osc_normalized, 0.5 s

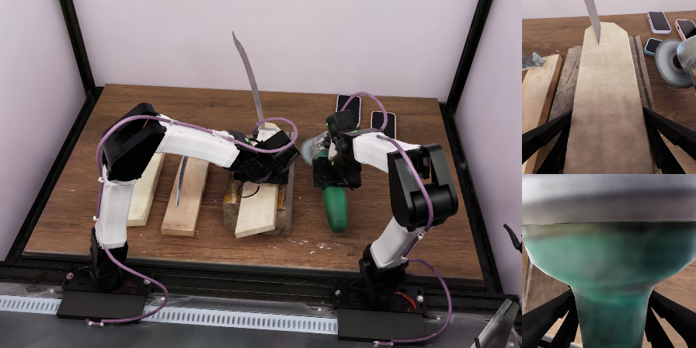R 279 -194 92, 40 18 -90, 16 -98 -13, 63. L 297 -27 115, 74 -3 -67, -4 -100 0, 81. Camera -668 -92 1045, 71 5 -70, 8 -100 0

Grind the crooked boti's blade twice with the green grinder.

[-0.003, 0.001, 0.000, -0.001, 0.004, 0.005, 0.51, 0.000, 0.000, 0.000, 0.000, 0.000, 0.000, 0.08]
